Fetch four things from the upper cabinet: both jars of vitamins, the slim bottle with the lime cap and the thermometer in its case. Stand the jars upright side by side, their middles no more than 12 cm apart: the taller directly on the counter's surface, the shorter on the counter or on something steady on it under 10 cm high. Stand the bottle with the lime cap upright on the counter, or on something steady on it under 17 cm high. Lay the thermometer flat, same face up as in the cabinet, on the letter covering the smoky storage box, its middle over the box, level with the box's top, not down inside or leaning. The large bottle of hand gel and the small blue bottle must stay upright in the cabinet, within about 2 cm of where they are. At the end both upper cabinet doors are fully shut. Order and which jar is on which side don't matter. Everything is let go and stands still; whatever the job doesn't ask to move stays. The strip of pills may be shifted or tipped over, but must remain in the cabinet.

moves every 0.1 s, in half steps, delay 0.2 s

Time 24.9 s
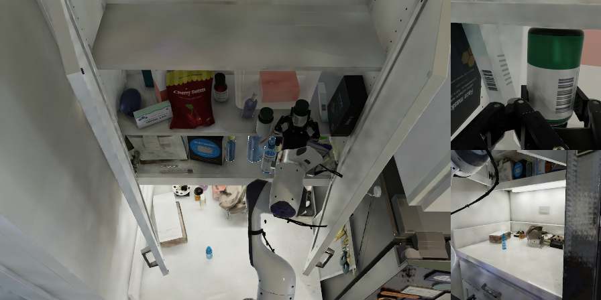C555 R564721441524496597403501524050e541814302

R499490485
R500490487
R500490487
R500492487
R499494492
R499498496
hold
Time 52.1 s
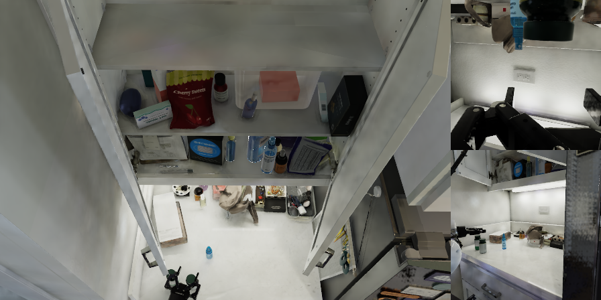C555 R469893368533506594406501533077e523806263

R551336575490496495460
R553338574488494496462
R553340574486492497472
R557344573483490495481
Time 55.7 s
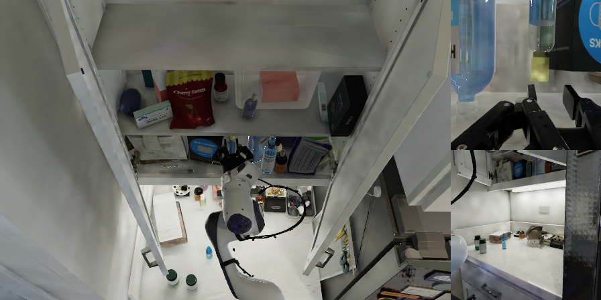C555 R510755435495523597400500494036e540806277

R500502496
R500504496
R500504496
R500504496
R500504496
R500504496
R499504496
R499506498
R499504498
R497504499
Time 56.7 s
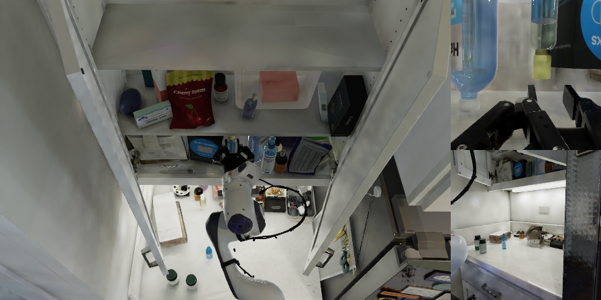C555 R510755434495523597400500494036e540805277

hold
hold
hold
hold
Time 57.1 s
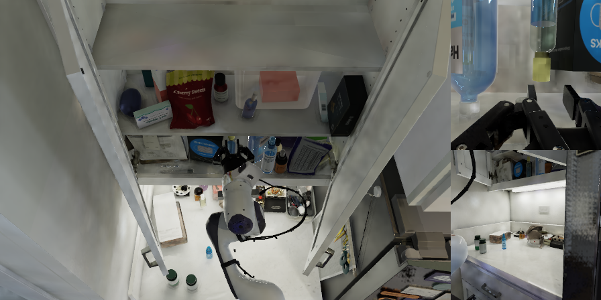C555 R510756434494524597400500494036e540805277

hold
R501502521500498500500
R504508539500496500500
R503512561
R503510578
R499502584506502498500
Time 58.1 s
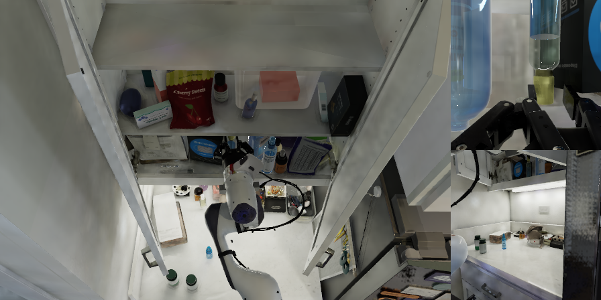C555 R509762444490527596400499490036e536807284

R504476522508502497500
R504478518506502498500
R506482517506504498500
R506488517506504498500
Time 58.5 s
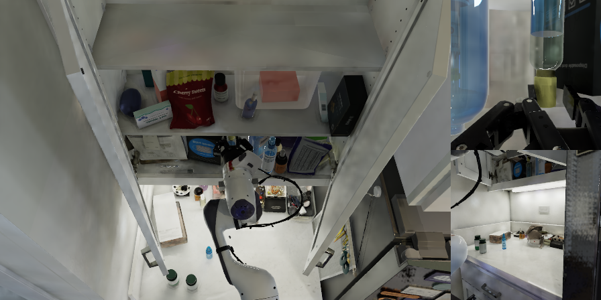C555 R509761446491526596400499491036e534808287

R503492514
R502496510
R501498504
hold
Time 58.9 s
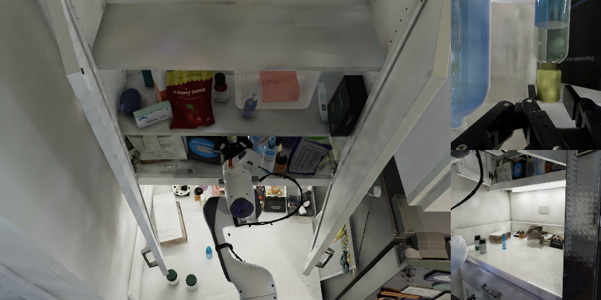C555 R509759448492524597400501492036e533808289

R502498495
R502500495
R500502496
R500502496
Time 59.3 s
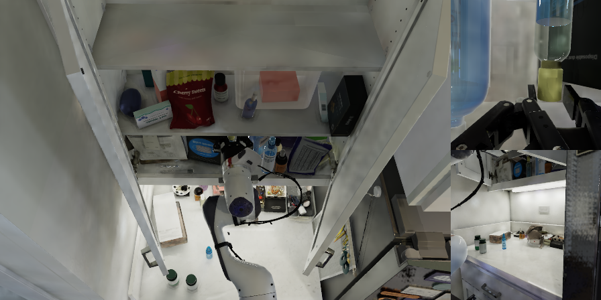C555 R510759449493523597400501492036e533809290

R500502496
R500502496
R500502496
R500502496
R500504496
R499504496
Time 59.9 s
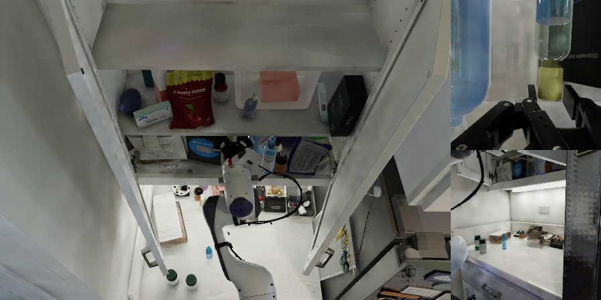C555 R510759448493523597400500493036e533808289

R499504498
R499506498
R499504498
R499504498
hold
R497500497
R495500498
hold
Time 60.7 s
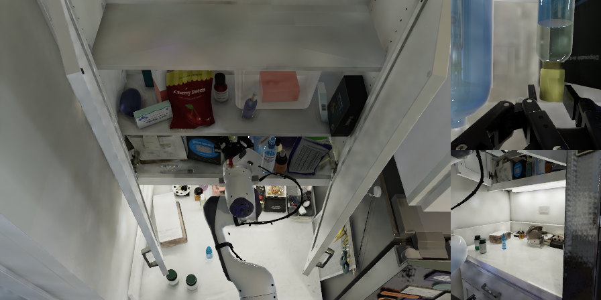C555 R510759448493524597400501493036e533808289

hold
hold
hold
hold
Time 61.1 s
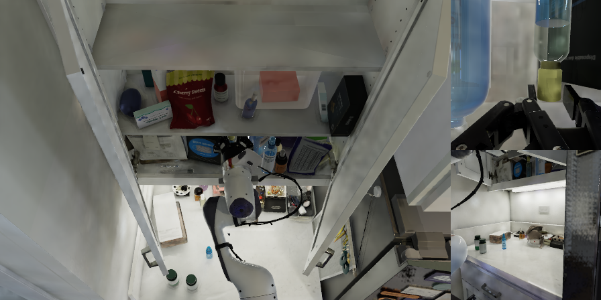C555 R510759448493524597400501492036e533808289

R501500502500500500465
R501500502500500500465
R501500502500500500469
R501500502500500500476
R501500502500500500476
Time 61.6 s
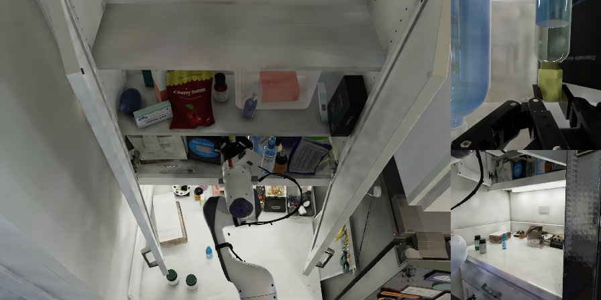C555 R510759448493524597400500492025e533808289

R501500502500500500477
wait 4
R502492493
R503486484
R503486484
R501486485
R501488487
R500492489
R500492489
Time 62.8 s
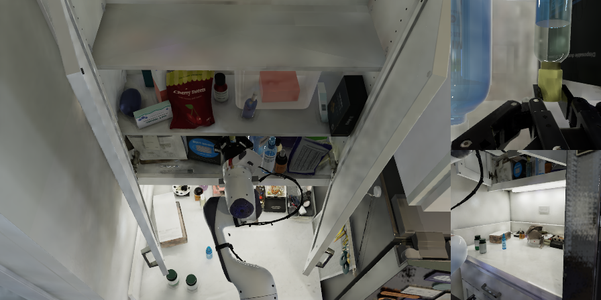C555 R510758447493523597400500492024e533808288

R500494489
R501494491
R500496494
R499498496
hold
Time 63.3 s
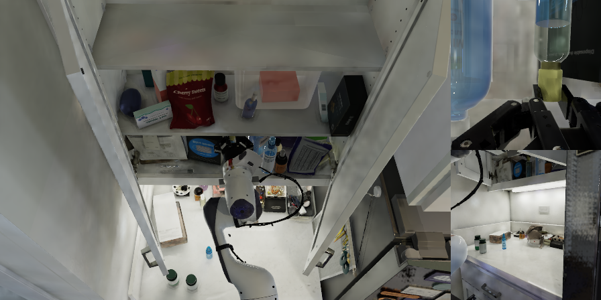C555 R510758446493523597400500492024e534808288

hold
hold
hold
hold
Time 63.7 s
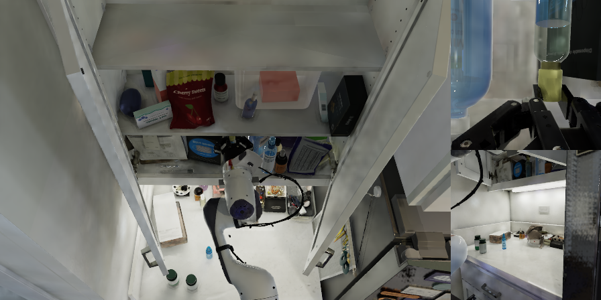C555 R510757446493524597400501492024e534808287

R502498478
R505498451
R505496421
R508498399
R508500384
R508506378497496503490
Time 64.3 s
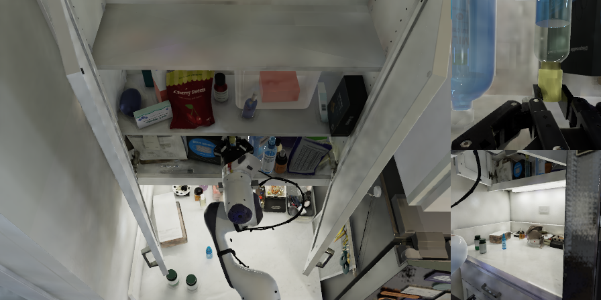C555 R510756441495523597400501494024e537807283

R510524377
R512538383496500501490
R517570406496506501490
R521596428497514499490
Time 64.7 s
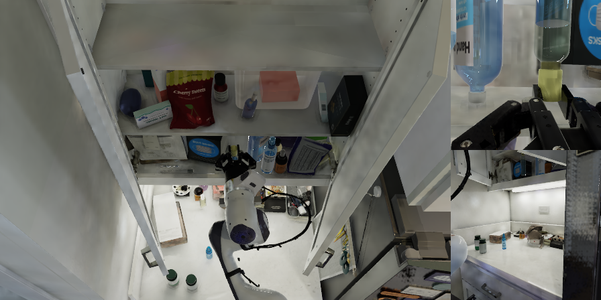C555 R512754423494523597400500494024e545805267

R527636452497520499490
R530664466498526501490
R533684475500528500490
R536692476501528502490
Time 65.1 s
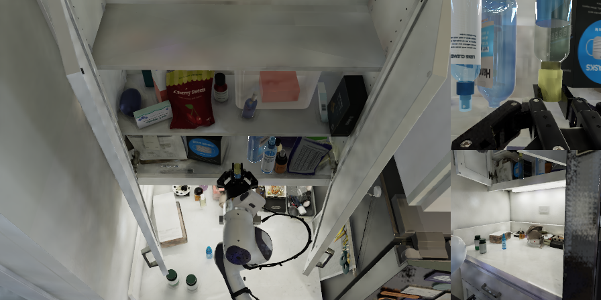C555 R516770415506525597400501506024e549806254

R537692480501526502490
R541690483501526502490e437510444
R543684489501524502490e432506461
R545682494503524501490
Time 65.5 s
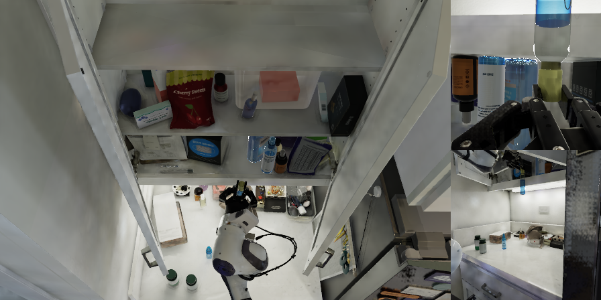C555 R522798413522525594402501522024e544807246

R544682499503522503490
R543680501501520504490
R541680502501516504490
R542680504501516504490
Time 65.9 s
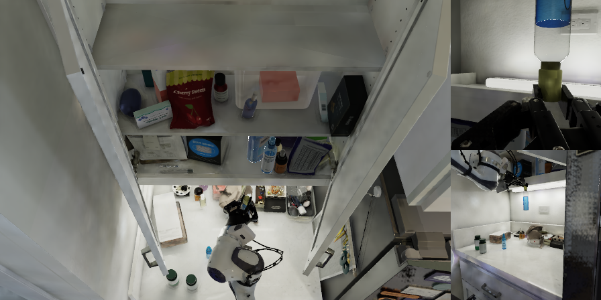C555 R528826413535524591406502535024e536807244

R544680505501516502490
R546680504501518502490
R542682504501516502490
R539684503501514502490
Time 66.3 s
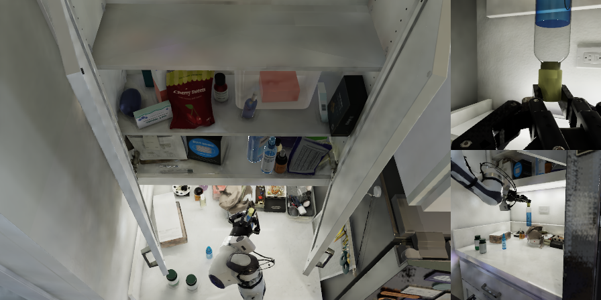C555 R535853413542523588410501543024e532806250

R527676503499510503490
R518668504499506503490
R511634507
R507606506
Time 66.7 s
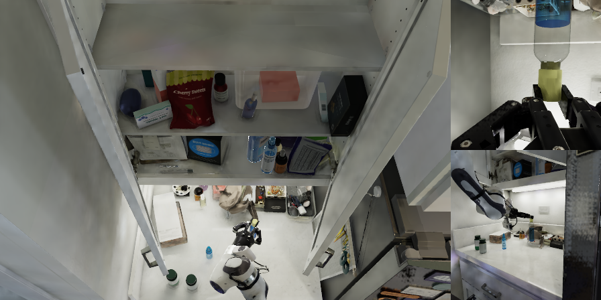C555 R539877412546523586412501547024e532805259

R505564507
R504534505
R503514503
R503506501
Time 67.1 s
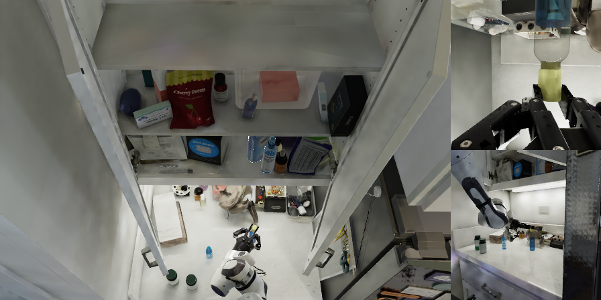C555 R540892413547523585412500548024e533805268

R503504501
R503504501
R503506501
R503506501
R503506501
R503504501
hold
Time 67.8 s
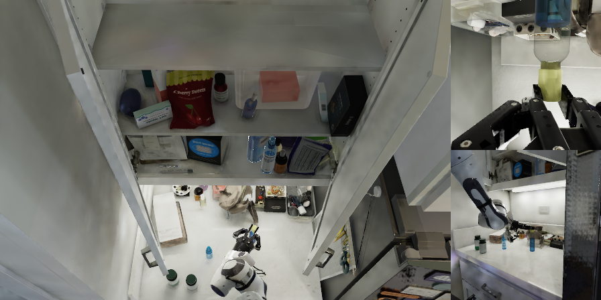C555 R540893413547523585412500548024e533805269

hold
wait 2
R500500500500500500537
R500500500500500500537
R500500500500500500536
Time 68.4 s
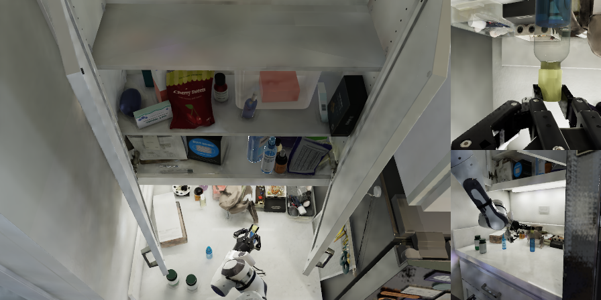C555 R540893413547523585413500548024e533805270

R500500500498500501534
R499504498498500501525
R500506496498500501516
R500506496498500501507
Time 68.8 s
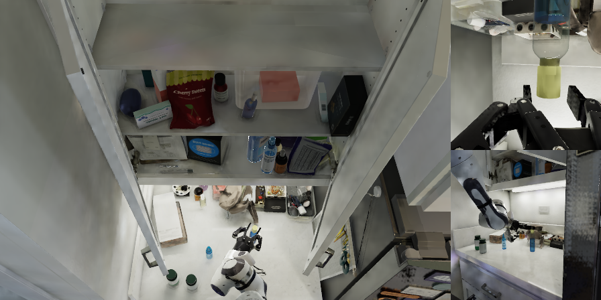C555 R540892413547523585413500549054e533805270

R500506496
R500506496
R500506496
R500506496
R499504496
R499502498
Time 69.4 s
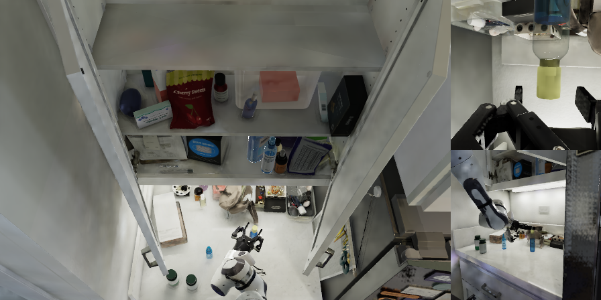C555 R540893413547523585413500549061e533805270

hold
R491478486
R482454475500500504500
R466428470500500513500
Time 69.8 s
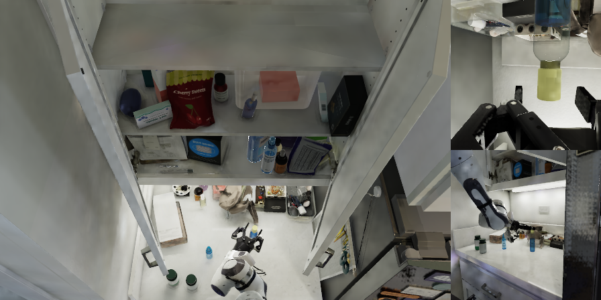C555 R540893413547524585413500549061e532805268

R452408469501500521500
R435394475504502535500
R424390483505504547500
R416386493504504558500
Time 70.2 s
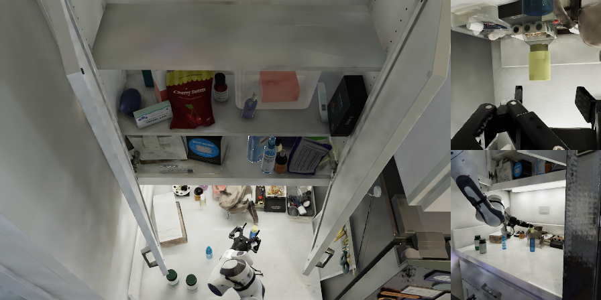C555 R534885410546530584414490550061e532805261

R416386497505504564500
R417386501503504567500
R418388503502504570500
R418390503500504570520
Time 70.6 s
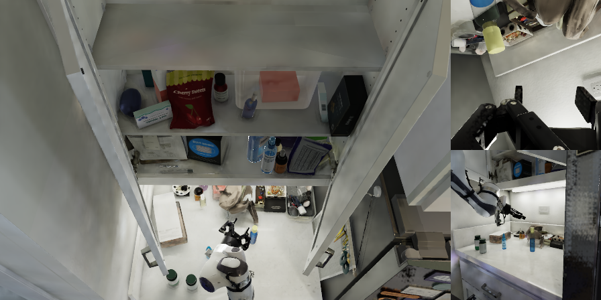C555 R522871408538540583422465553061e532806252

R418392503498502569520
R419394504496502570517
R420394504493502569507
R420396504490502570500
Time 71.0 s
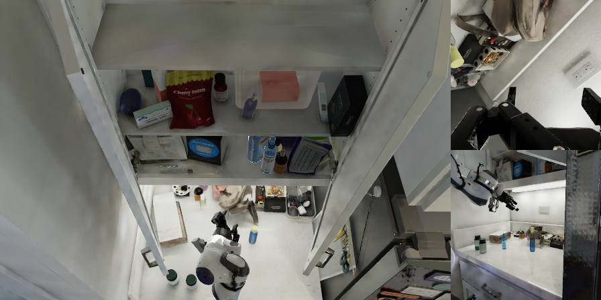C555 R508852408521553582446436555081e536806248

R423396505487502569500
R425398504480502567500
R423400505476502567500
R421402510473500565500
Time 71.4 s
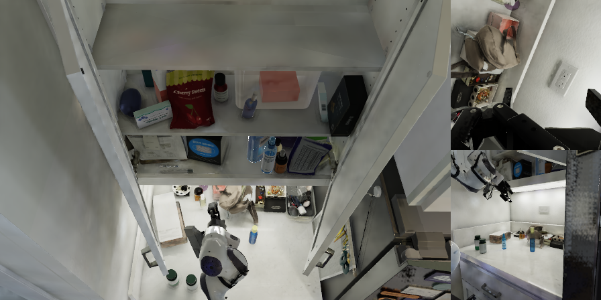C555 R496836408500560580474422558080e541806249

R419406517470500564500
R421410523468500563500
R422414527467498561500
R428420531468498557500
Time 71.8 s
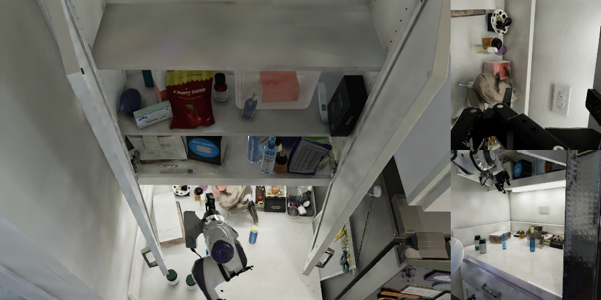C555 R486820407478564573503425567080e544806254

R433428531468496552500
R437434532469496548500
R439438531468496546500
R440438533464494547500
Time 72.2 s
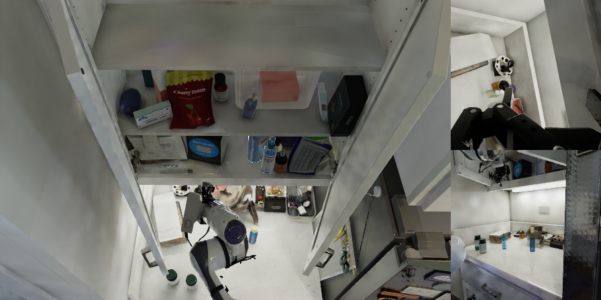C555 R477809410458564564524440576080e543805262

R438436535461492551500
R438434540455492553500
R437434543454490553500
R441442543453490547500
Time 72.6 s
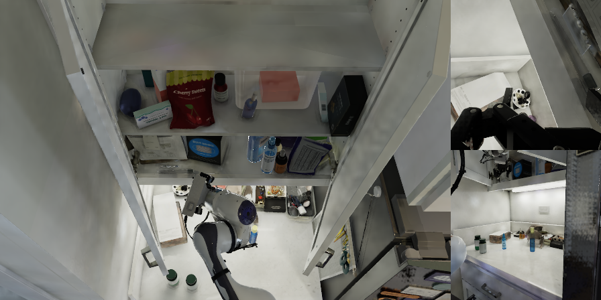C555 R470800414439560552535462585080e540805272

R445448542456488542500
R456462536464490528500
R465472528473492519500
R475482518481494511500
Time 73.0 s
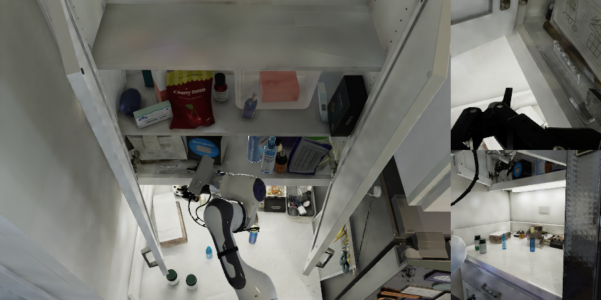C555 R464792418422551537537489592080e534807285

R478486510484496508500
R486490503486496503500
R491494499490498502500
R495496498491498499500
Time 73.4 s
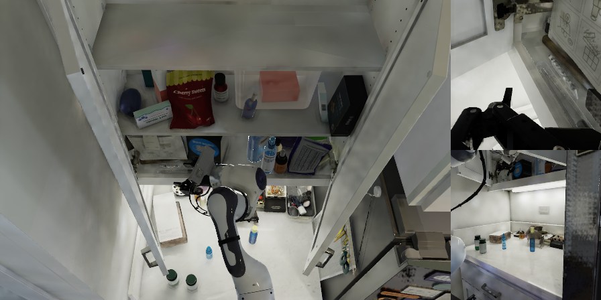C555 R461790421419549532535497593080e532809292

R494498496491498499500
R494500496493498498500
R494502496493498498500
R495502498
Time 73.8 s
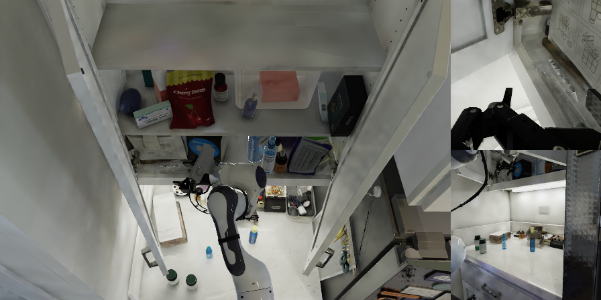C555 R461789421419549532535498594080e531810294

R496500500
hold
hold
hold
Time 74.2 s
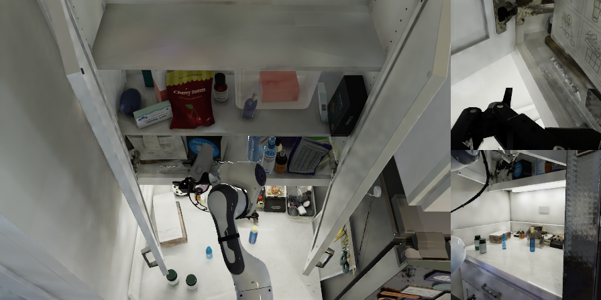C555 R460790421419550530535500594080e531811295

hold
hold
hold
R494514517
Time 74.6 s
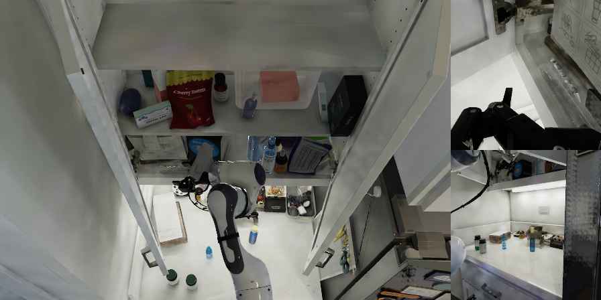C555 R460790421419550530535500594080e530811297

R486526537499498498500
R482540545
R480550550501496497500
R489552538
R496548525
R503528514
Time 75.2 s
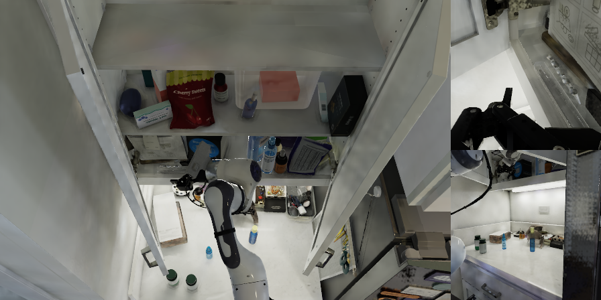C555 R457797426419552528534502594080e528813300

R507512506
R506502504
R506500504
R506500504
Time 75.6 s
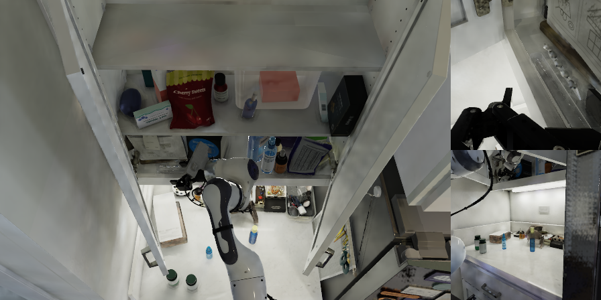C555 R456800428419553527533502594080e527814302

R504502500
R503502497
R502500493
R500498494
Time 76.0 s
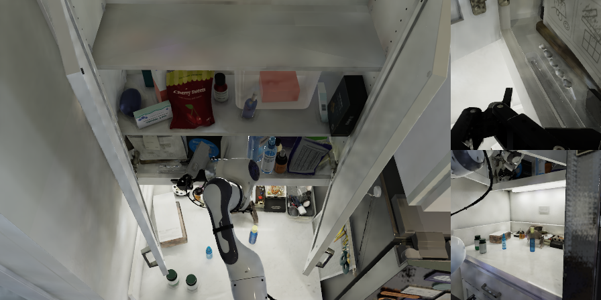C555 R457800429419552528533500594080e528814301

R500498496
hold
hold
hold
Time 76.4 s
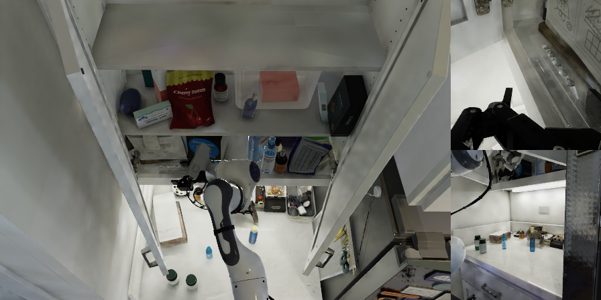C555 R457800428419551528533500595080e528813300

hold
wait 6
R499500503499500498460
R499500503499500498460
R499500503499500498460
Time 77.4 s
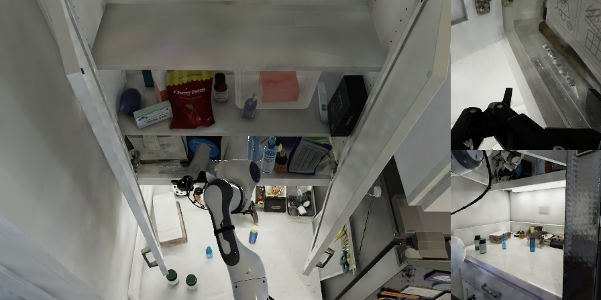C555 R457800428419551528533500595077e528813300

R499500503499500498460
R499500503499500498460
R499500503499500498460
R501502502499500498461
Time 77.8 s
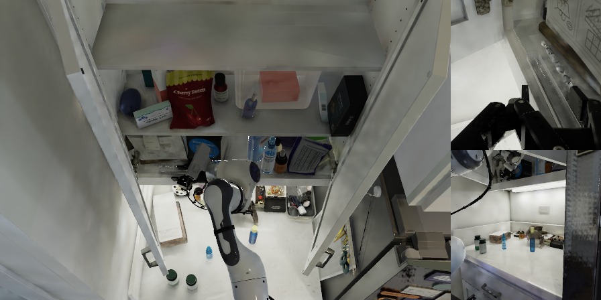C555 R457800428419551528533500595040e528813300

R502502499497500499470
R502502499497500499480
R501502497497500499483
R500502496497500499483
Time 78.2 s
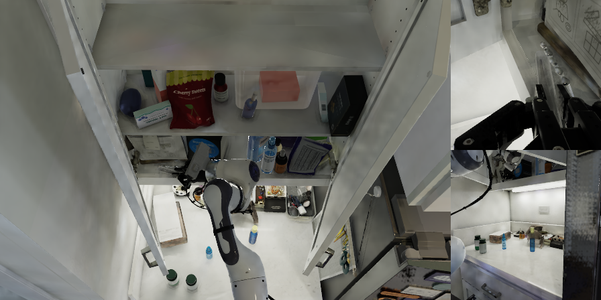C555 R457800429419551529533499594018e528813301

R500502496498500501483
R500502496
R501502497
R501502497
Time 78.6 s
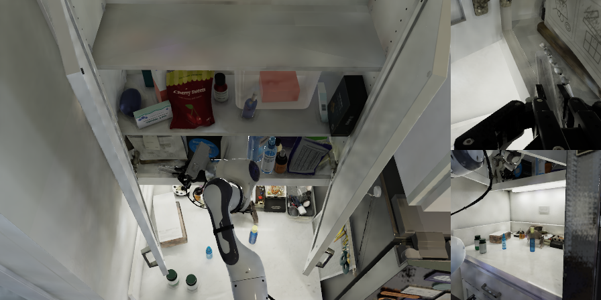C555 R457800429419551528533500594018e528813301

R501502497
R499490492
R497478486
R497478486
R498480490
R500486494
R500490496
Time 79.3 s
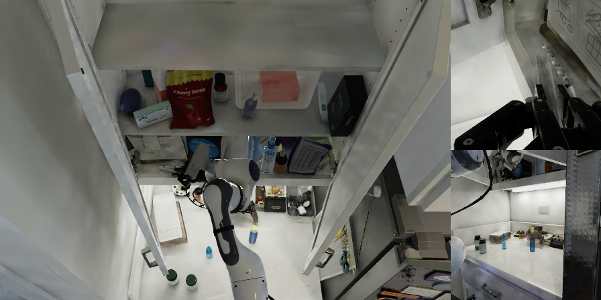C555 R456799427419551528532501595018e528813301

R500490496
R500490496
R500490496
R500494496
R499496498
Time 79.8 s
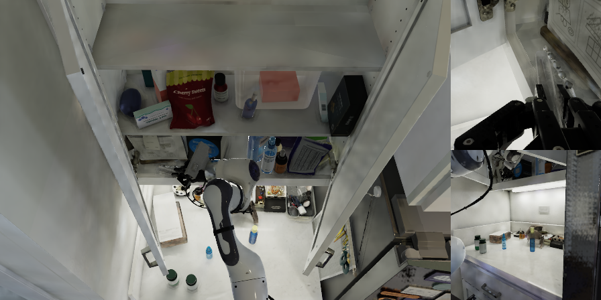C555 R456798427419551528533500595018e528813301

hold
hold
hold
hold
